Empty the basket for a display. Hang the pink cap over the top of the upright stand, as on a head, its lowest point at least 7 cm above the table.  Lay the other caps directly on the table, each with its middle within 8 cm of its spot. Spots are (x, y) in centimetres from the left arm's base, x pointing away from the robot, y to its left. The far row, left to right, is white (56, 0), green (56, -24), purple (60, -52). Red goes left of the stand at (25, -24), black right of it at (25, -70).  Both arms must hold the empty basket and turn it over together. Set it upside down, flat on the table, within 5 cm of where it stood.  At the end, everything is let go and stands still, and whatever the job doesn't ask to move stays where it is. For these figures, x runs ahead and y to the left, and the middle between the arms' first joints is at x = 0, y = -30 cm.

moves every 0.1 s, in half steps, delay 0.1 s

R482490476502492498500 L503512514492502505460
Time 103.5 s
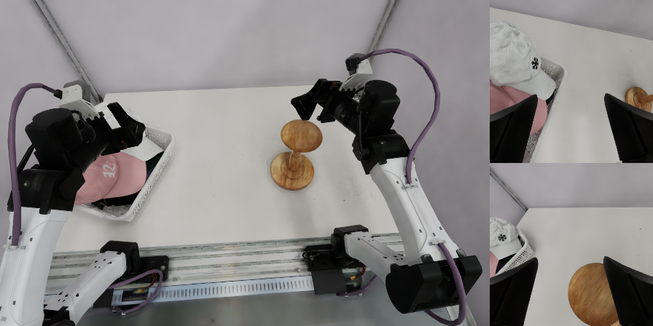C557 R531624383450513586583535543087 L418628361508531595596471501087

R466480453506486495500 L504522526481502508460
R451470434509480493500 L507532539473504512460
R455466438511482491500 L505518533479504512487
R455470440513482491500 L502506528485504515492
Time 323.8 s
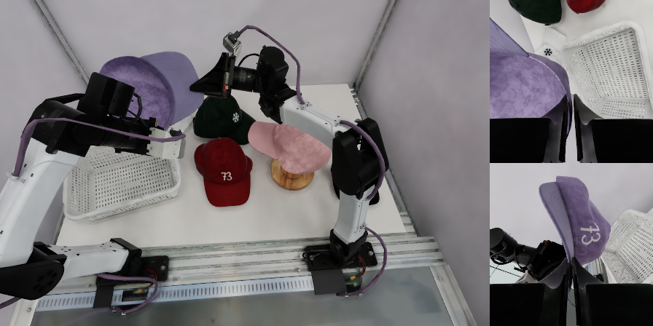C557 R457614383401486505490584553004 L430632356526581553485558420005

L509498507
L507496507
L507498507
L509498507502504496540
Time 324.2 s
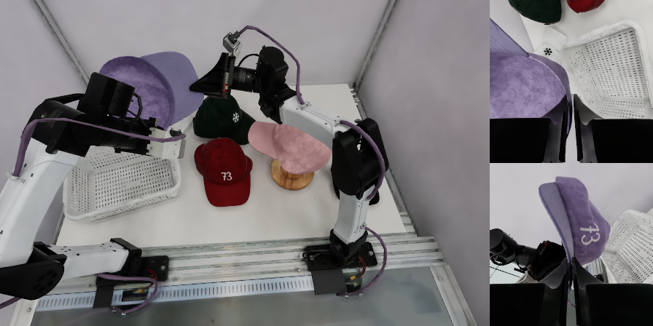C557 R457614383401486505490585552004 L430632356526581553485558420005

L512498505502504496540
L510498505500504496535
R509500507 L504504498
R513500513508504501496 L501506494
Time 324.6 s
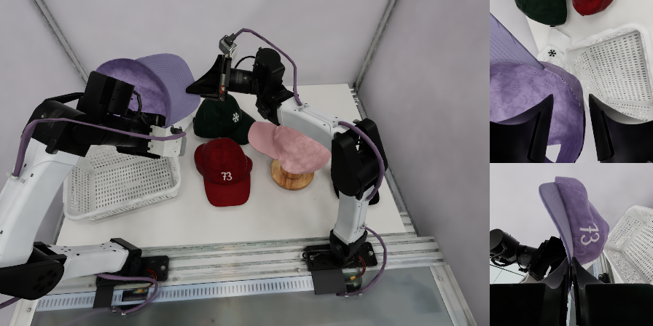C557 R455614380401486504489587548004 L432631357528579555486560422044

R513500513508504501496 L501506494
R511500509506502501496 L500506496
R511500509506502501496 L500506496
R511500509506502501496 L500506496
R511500509506502501496 L500506496
R511500509506502501496 L500506496
R509500507506502501496 L493490485498502500500
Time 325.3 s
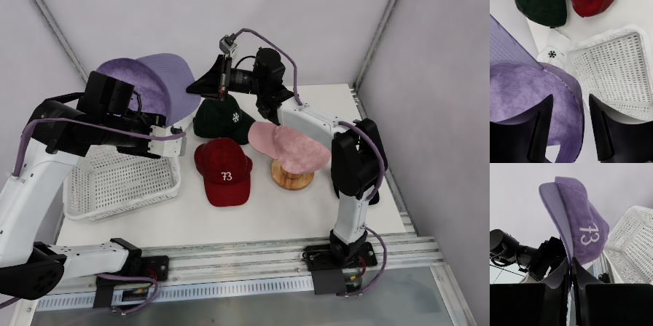C557 R456614381401486504490587548004 L432631357529579555485560421044

R506500503506500501496 L486474477502502500500
R502500498506498501496 L477462464
R501500494506498501496 L472460457504500500500
R510508521506498501496 L466462449
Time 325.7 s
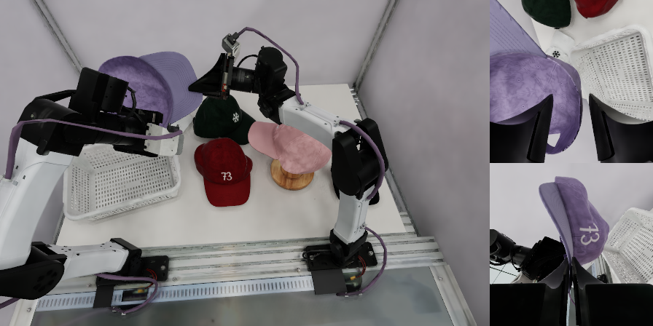C557 R457614382401486505490587549004 L432626356530577557485563423044

R522516546506498501496 L465464445502498500500
R536516569514502497496 L475484462
R543508582525504494496 L488508481494500501500
R534492553527502494496 L495520494490500501500
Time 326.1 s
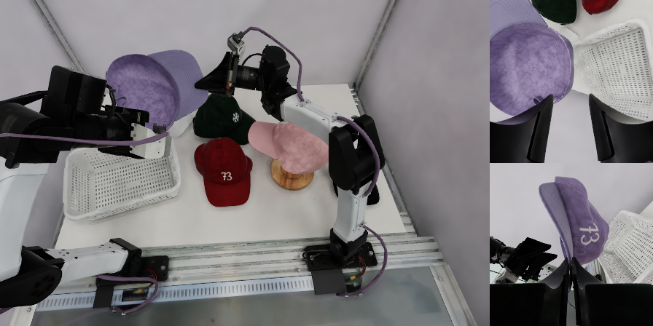C557 R462618393401487509494586551004 L428619350532573560487566426044

R533478541537500489496 L505530510486502501500
R535482539542502483496 L514538523482502498500
R544486546546504480496 L529542541478504498500
R554494555548506476496 L539542556478506494500
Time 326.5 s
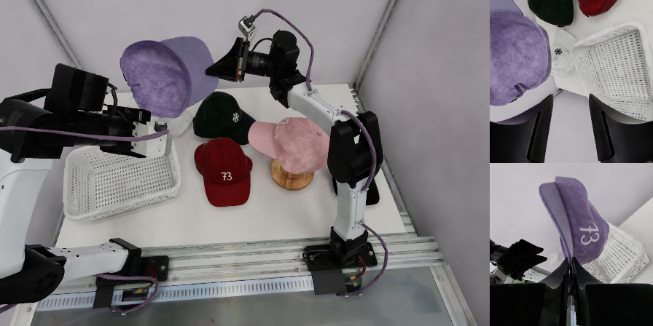C557 R467613400401489510498576565004 L429622352533576556487563423044

R563502558546506474496 L547540564479506492500
R566502552547504472496 L549532566483506489500
R567504542547502472496 L547530564485506487500
R571504534547500472496 L547530562485506487500
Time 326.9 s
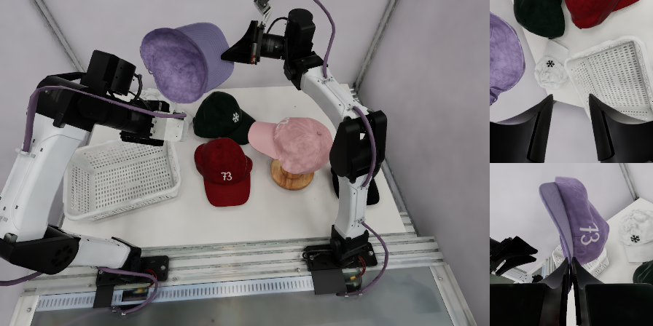C557 R477609410401495516510558581004 L436629362535582546486553416044

R574510530546500474496 L545536562483506487461
R574514530546498474496 L545538562483506487461
R574526532548498476496 L543544560481506486473
R571532534548496476496 L541546558481504486500
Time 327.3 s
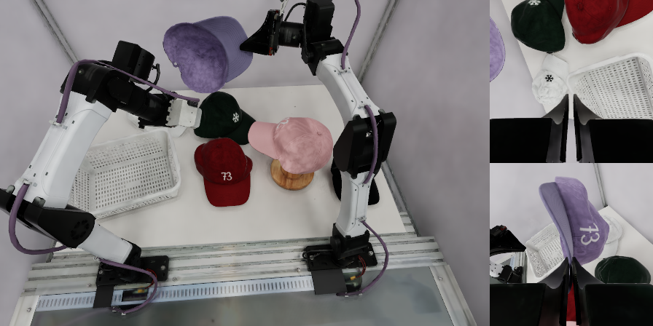C557 R491608418402503522522531593004 L444636374541584536486545412002

R569544536548496478496 L539546556483504485500
R565546538548496480496 L538546551483504485500
R546538524537494485496 L527534534487502487500
R540540523537492485496 L525532532487502487500
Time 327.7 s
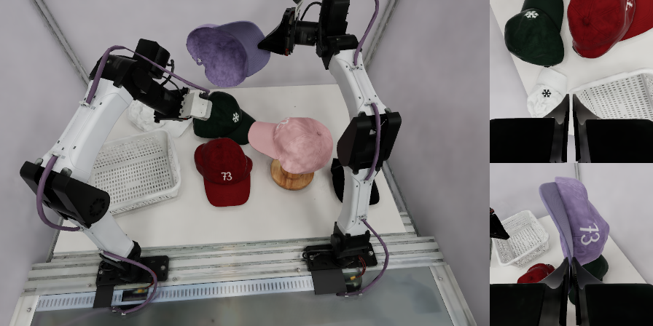C557 R502612425404507527527510596004 L449644381545584529486539409002

R540548527535492485496 L523534532487502489500
R536552527531492487496 L522530530487502489500
R539564531531494489496 L521540532485502489500
R543570534531494489496 L520544528483502489500
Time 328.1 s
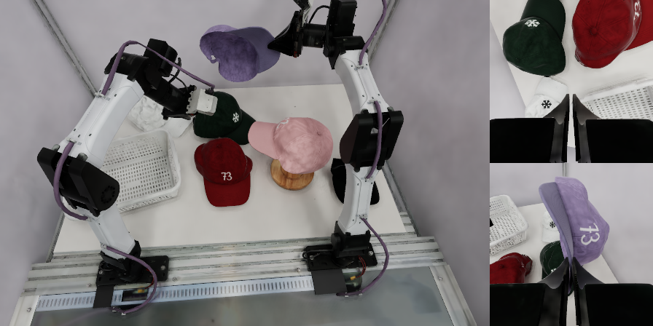C557 R509617431405509530529491595004 L453649387549584524486535407002

R541570532533494489496 L520540526485500489500
R541564532539494489496 L520542526485500489500
R539566531541494489496 L520542526485500489500
R539570531541494487496 L518542526485500489500
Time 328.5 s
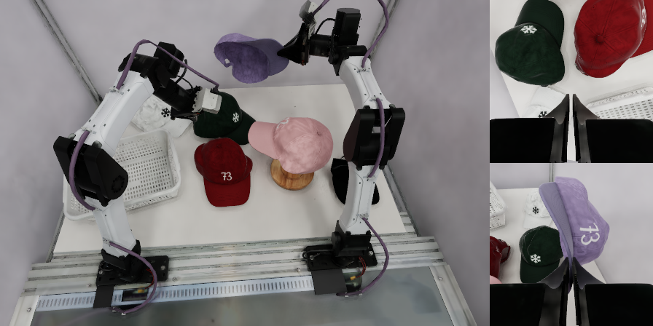C557 R517628437407511534531478592004 L456655392552583519486530406002

R524548520533492491496 L513530517487500491500
R525550518533492491496 L511534515487500491500
R527558514535492491496 L513534513487500489500
R535572515537492489496 L515540517485500489500
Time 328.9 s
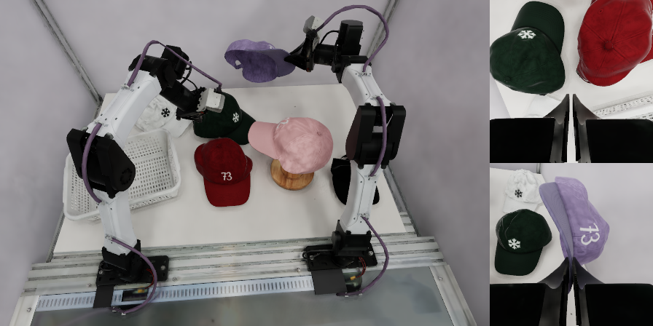C557 R523637442408511538532464588004 L458661396554583515486526404002

R527556510529492492496 L511534513485498491500
R529554509533494491496 L511538513485498491500
R530556505535492489496 L511540513485498489500
R536568501539494487496 L513544515483498487500
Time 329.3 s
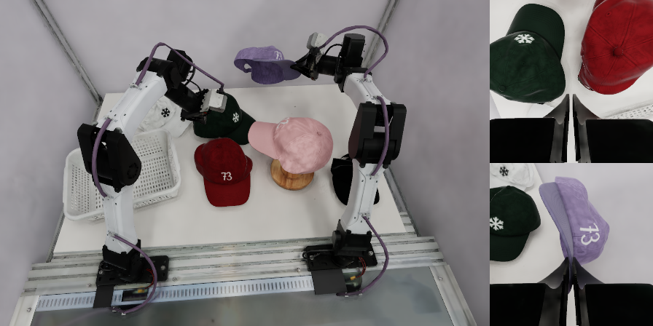C557 R530647445410512541532452582004 L460667399557582511487522403002

R540570497541494485496 L514552519481498486500
R545572496541496485496 L513556517481498486500
R539566495539494485496 L513550513481498488500
R521546494533492489496 L510534505485498489500
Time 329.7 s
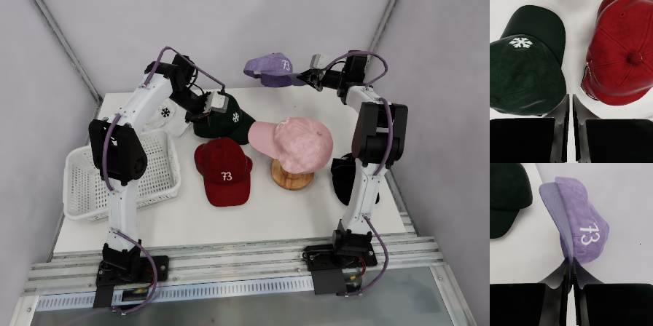C557 R538659446412512546530439573004 L462675403560580506487517402002

R513536489531490491496 L506516499489498491500
R507530485527490490496 L503504492491498493500
R508530483525490492496 L499500490490496495500
R510526483521490494496 L497500490490496495500
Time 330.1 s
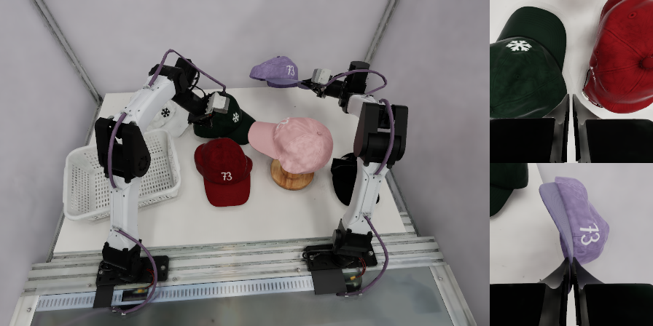C557 R542666446413512548527429565004 L463678405562578505487516402002

R505522484518490496496 L497502490490496495500
R503522484514490495496 L497502488490496495500
R499522484512490497496 L497502488490496495500
R498526482510490497496 L497502488490496497500
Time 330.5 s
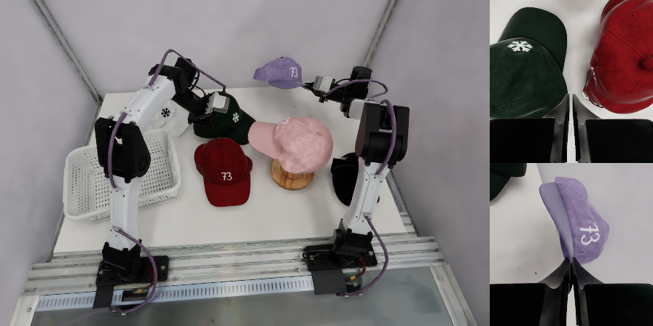C557 R545668445414511550525423559004 L463678405562578505487516402002

R498526482508490497496 L497504486488496497500
R497524484508490499496 L495502486488496497500
R493518485506490499496 L495502486488496497500
R491516485504490500496 L495504486488496497500
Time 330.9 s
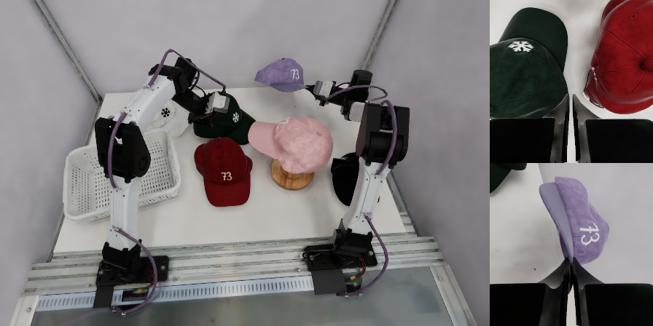C557 R547670445415511551523420556004 L464678405562578505487517402002

R489512485502488502496 L495504486488496497500
R489512485500490502496 L495504486488496497500
R489512485500490502496 L495504486488496497500
R489512485500490502496 L495504486488496497500
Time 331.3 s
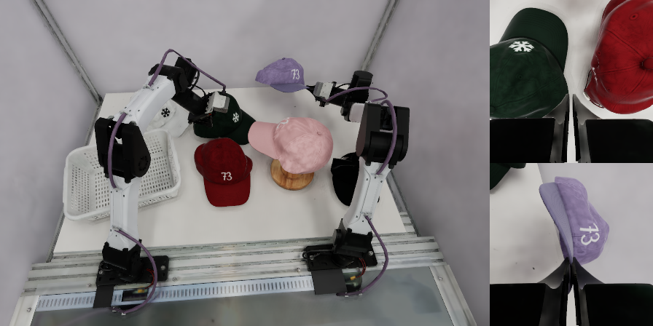C557 R547670445415511551523420555004 L464678405562578505488516402002

R489512485500490502496 L495504486488498497500
R489512487500490502496 L497504488490498499500
R489512485498490502496 L499504490494500499500
R489512485498490502496 L501504492
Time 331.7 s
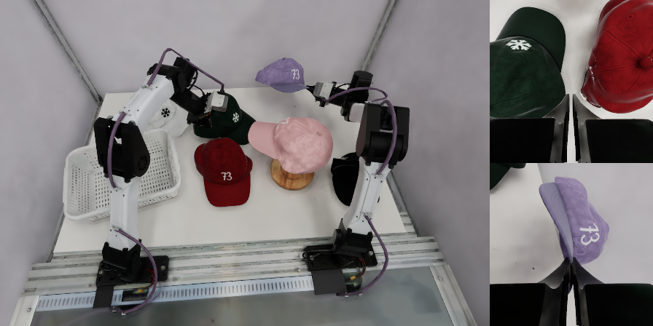C557 R547670445415510551523420555004 L463678405563577504489514402002

R489512485498490502496 L501504492
R489514485498490502496 L501504492
R487514485498490502496 L501504492
R489514485498490502496 L501504492
R489514485498490502496 L501504492
R487514485498490502496 L501504492
R489514485498490504496 L501504492
R489514485498490504496 L501504492
R489514485498490504496 L501506492
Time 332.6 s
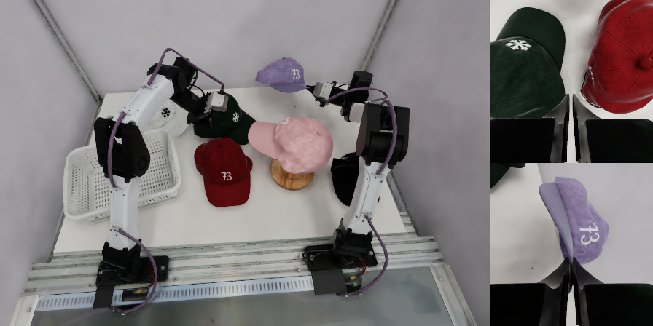C557 R547670445415510551523419554004 L463678405563577504489513401002

R489514485496490504496 L501504492
R487514485496490504496 L501504494
R489514487496490502496 L501506492
R491512487496492502496 L501504492
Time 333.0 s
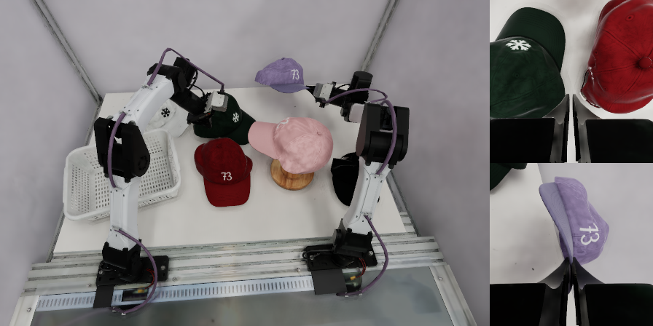C557 R547670445414510550522419554004 L463678405563577504489513401002

R491512489496492502496 L501506492
R491512489496492502496 L501504492
R491512489496492502496 L501504492
R491530493498494502496 L508526497
R488548497498494500496 L516546499
R486564499500494500496 L524568502
R484572501502492498496 L532578505
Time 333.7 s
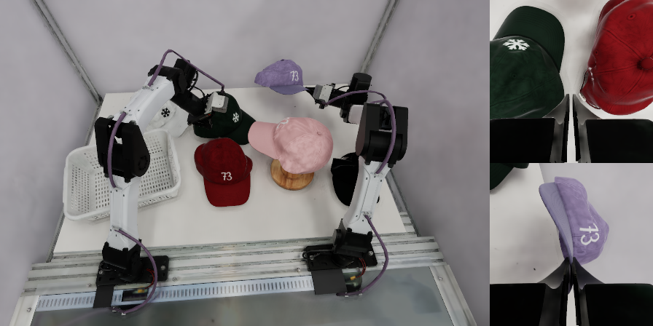C557 R546673445414510550522419554004 L463680404563577503490512401002

R488566497501494494519 L536580507
R492558495501496492519 L540582505
R499552488493496487525 L533564493
R504564480481498484509 L525544486
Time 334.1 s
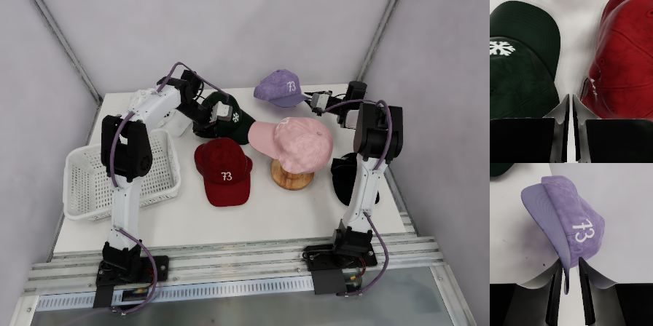C557 R547682445414511549520418553022 L466690404563577502490510401002

R508580477471500484513 L516524477
R510582479469502483508 L512502477506500501500
R512576481469502481521 L510484475510500499500
R514576481469502481516 L510468475512500499500
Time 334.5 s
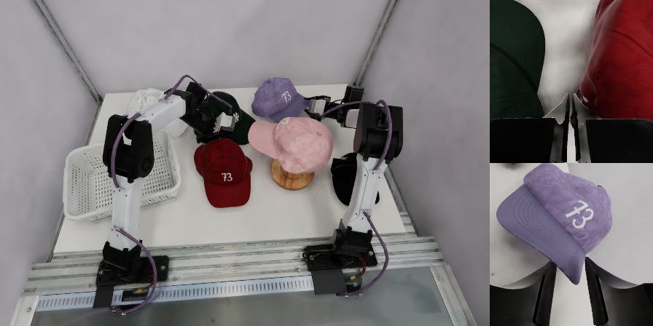C557 R547690443415522548513421560039 L467699400563578499490506401002

R518576481462502479512 L508464473512502499500
R524576478458504474500 L510468473512502499500
R518556479463502481500 L507478470510502501500
R510542477471500487500 L505484466508502501500
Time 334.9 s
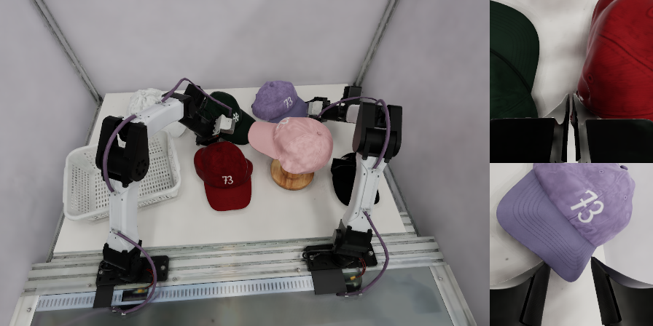C557 R550698443419536547507427568053 L468697396564577500490508401002

R502532476478498496500 L505472488508502501500
R498524480484498499500 L505460510508502501500
R508518479486498497500 L488434519508500503500
R518512477486500495500 L472414520508500503500
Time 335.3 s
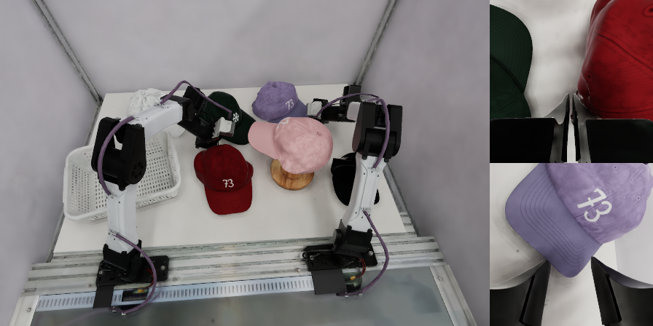C557 R552701441421542544504431572053 L468695394564577501490509401002

R526508476487500493500 L457416508506502503500
R532500475487500493500 L432428500501500508540
R532490473487498491500 L418432499503498512540
R529486470487496491500 L416428499505496514540
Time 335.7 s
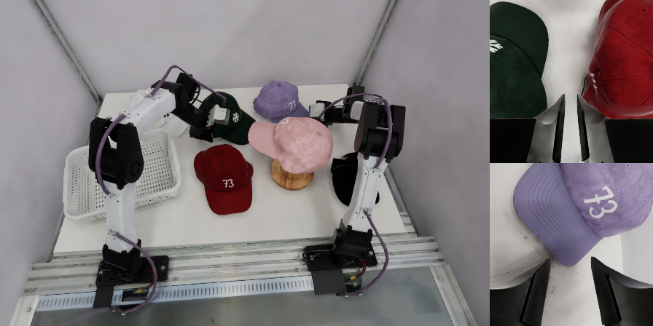C557 R556703439423547544502433575053 L463685398564577503493510401026

R523468470487496493500 L410442500504494518515
R516452471488496495500 L402454502506490525510
R513438471490496497500 L393462507507488531500
R504440476492496499500 L417470503508492527500
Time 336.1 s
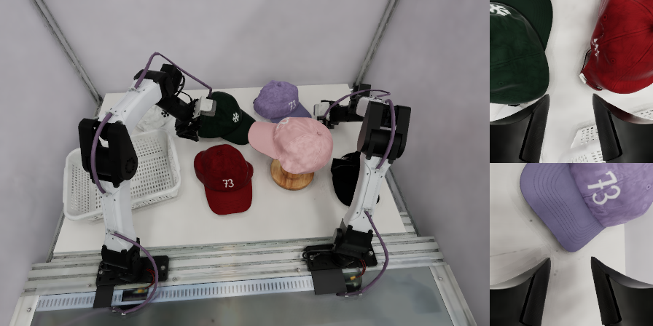C557 R561701438425552542499436577053 L451680399560580504498507400054

R502428476 L415468505510492527500
R500418478 L411470504508492529500
R500408476 L397470505507488533500
R500420478 L413468507510492527500
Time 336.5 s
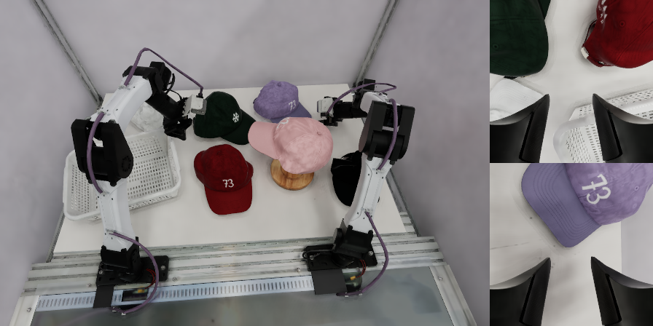C557 R563696436425553540498438578053 L440679400552585507504506400054

R496436480 L411478502506492529500
R492458479 L408482496503492530500
R490470481 L396478499503490534500
R491470483 L414482499504492528500
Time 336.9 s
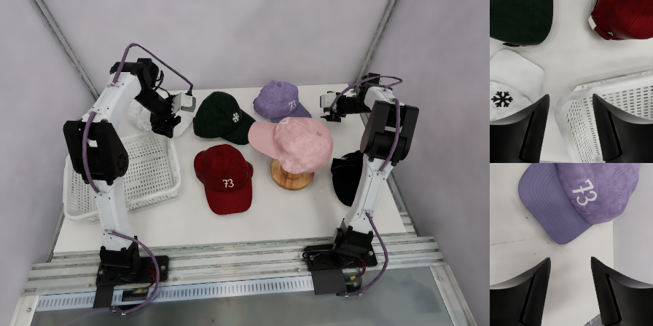C557 R564690436426553541498437578053 L428678401543590510510507401054

R491470485 L410484496501492530500
R491470485 L408492492499492530500
R491468487 L394492493499492534500
R491468487 L412494495500494528500
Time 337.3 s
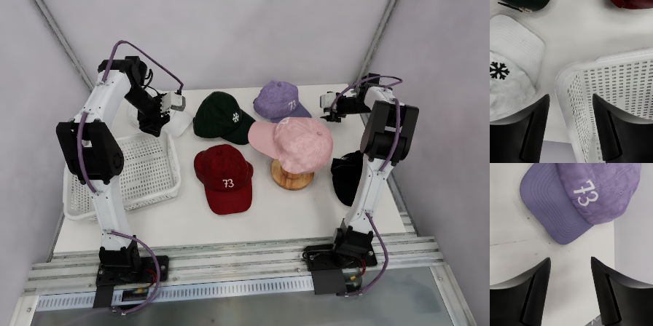C557 R564691436426553540498438578053 L415677401533594512517507402054

R491468487 L408494492497494530500
R491468487 L409496488495494532500
R491468487 L397498485493492534500
R493470487 L415500487493494530500
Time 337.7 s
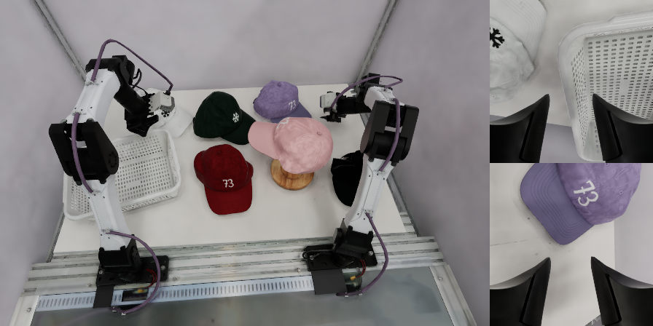C557 R563690435426553540498438579053 L406676401525596514521508403054

R493474491 L409502484491494529500
R495484494 L407502480489494531500
R494496496 L402500478489494531500
R496500496 L413500481489494529500
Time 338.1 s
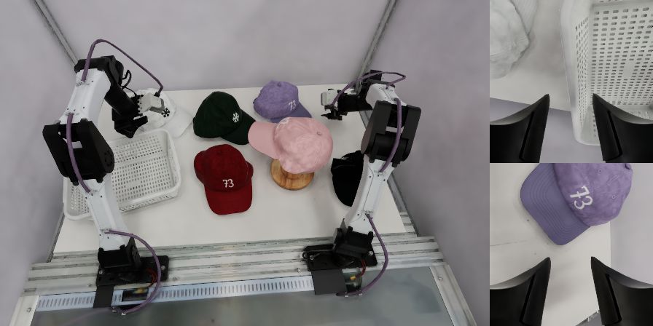C557 R563687435426553540498438578053 L393676399514598512527508404054

R496500496 L421498479490496527500
R496500498 L435498480490498525500
R496500498 L439498481490500523500
R494500497 L441498481490500521500
